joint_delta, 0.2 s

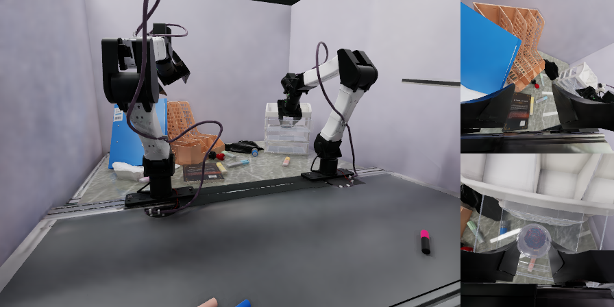R joints 4 67 52 -28 18 17, 322 -319 176, 72 -25 -64, -34 -94 -1, 58. L joints -15 49 64 -31 -5 -34, 282 226 346, 94 -17 -28, 0 -86 52, 87. Camera -677 316 307, 92 -31 -24, -32 -95 0

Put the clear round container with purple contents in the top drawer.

R503502504496508502517
